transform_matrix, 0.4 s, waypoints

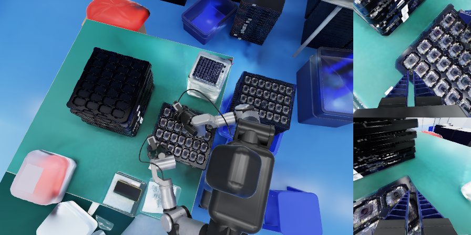R 414 -383 33, 76 -43 -49, -49 -87 0, 21. L 418 -83 71, 34 -37 -87, -73 -68 0, 13. Camera 228 58 1381, 10 -27 -96, -95 -30 -1
right matrix: 0.427 -0.490 0.760 0.414 -0.239 -0.872 -0.427 -0.383 0.872 0.001 -0.490 0.033; gripper: 0.021
left matrix: 0.592 -0.730 0.341 0.418 -0.631 -0.683 -0.368 -0.083 0.502 0.003 -0.865 0.071; gripper: 0.013

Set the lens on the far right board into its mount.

right matrix: 0.431 -0.495 0.755 0.413 -0.243 -0.869 -0.431 -0.382 0.869 0.002 -0.495 0.032; gripper: 0.002
left matrix: 0.601 -0.723 0.342 0.417 -0.622 -0.691 -0.367 -0.084 0.502 0.008 -0.865 0.071; gripper: 0.006
